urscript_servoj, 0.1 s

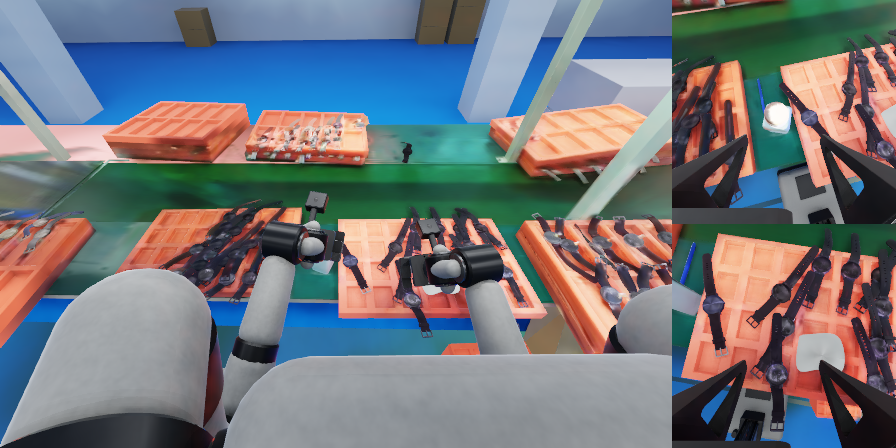R joints 24 12 -10 -141 1 81 1, 449 -143 123, 54 8 -83, 15 -99 0, 89. L joints 15 12 -14 -137 5 76 2, 502 105 171, 64 -17 -75, -25 -97 0, 89. Torso joints 702. Base. Camera 64 58 683, 70 1 -72, 0 -100 -2
servoj([0.4151, 0.2050, -0.1693, -2.4532, 0.0130, 1.4083, 0.0210]) # right
rq_move(3) # right
servoj([0.2623, 0.2073, -0.2392, -2.3914, 0.0804, 1.3331, 0.0345]) # left
rq_move(2) # left
set_torso([0.702])
set_base([0.000, 0.000, 0.0000])

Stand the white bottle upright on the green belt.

set_base([0.009, 0.001, 0.0016])
